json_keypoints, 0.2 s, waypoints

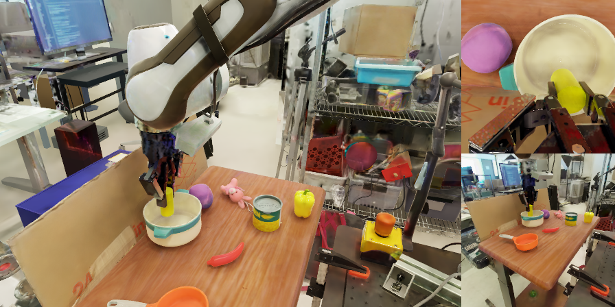R 690 -36 84, 2 0 -100, -14 99 0, 30. Camera 318 422 486, 38 -80 -46, -90 -43 0
{"arm": {"points": [687.4, -35.9, 203.9, 693.8, -60.4, 84.0, 686.9, -11.1, 83.9]}}

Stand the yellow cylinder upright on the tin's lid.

{"arm": {"points": [623.7, -64.4, 254.6, 625.2, -74.5, 134.6, 622.5, -54.7, 134.5]}}
